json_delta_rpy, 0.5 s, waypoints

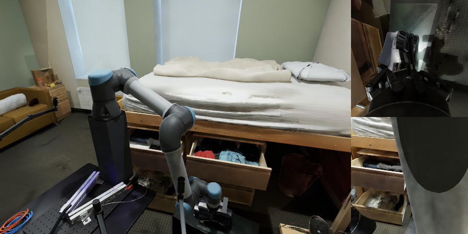R 158 -600 -611, 26 3 -97, -96 -14 -26, 4. Camera -632 -750 413, 80 42 -42, 46 -89 0

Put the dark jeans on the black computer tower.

{"arm": {"position": {"x": -21.4, "y": -11.9, "z": -40.2}, "rotation": {"roll": 0.2, "pitch": 0.0, "yaw": 0.0}, "grip": 0.00}}
